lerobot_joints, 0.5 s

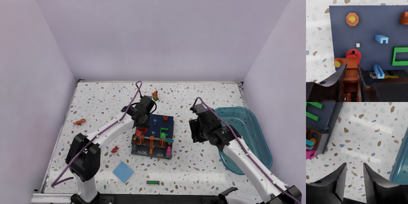R joints 26 72 64 -47 5 7, 277 -179 181, 55 18 -82, 30 -95 -1, 29. L joints -36 107 86 -42 -14 -24, 364 78 116, 49 -7 -87, -14 -99 0, 18. Camera -94 14 996, 56 1 -83, 1 -100 -1
{"right_j1.pos": 25.9, "right_j2.pos": 72.3, "right_j3.pos": 64.1, "right_j4.pos": -46.6, "right_j5.pos": 4.8, "right_j6.pos": 6.8, "right_grip.pos": 34, "left_j1.pos": -35.5, "left_j2.pos": 107.1, "left_j3.pos": 86.0, "left_j4.pos": -42.2, "left_j5.pos": -13.6, "left_j6.pos": -24.3, "left_grip.pos": 21}

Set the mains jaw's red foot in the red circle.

{"right_j1.pos": 25.9, "right_j2.pos": 72.3, "right_j3.pos": 64.1, "right_j4.pos": -46.6, "right_j5.pos": 4.8, "right_j6.pos": 6.8, "right_grip.pos": 35, "left_j1.pos": -35.5, "left_j2.pos": 106.9, "left_j3.pos": 86.1, "left_j4.pos": -41.9, "left_j5.pos": -13.3, "left_j6.pos": -24.1, "left_grip.pos": 0}
